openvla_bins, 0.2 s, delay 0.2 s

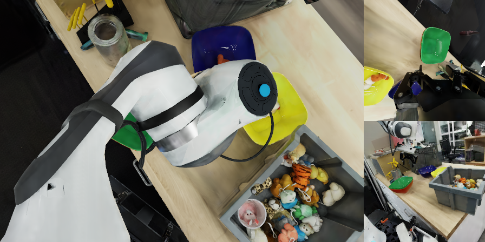R -27 -46 654, -36 0 93, -85 -40 -33, 76. Camera 863, 0 -19 -98

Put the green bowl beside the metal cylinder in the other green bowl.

128 129 128 128 128 128 254
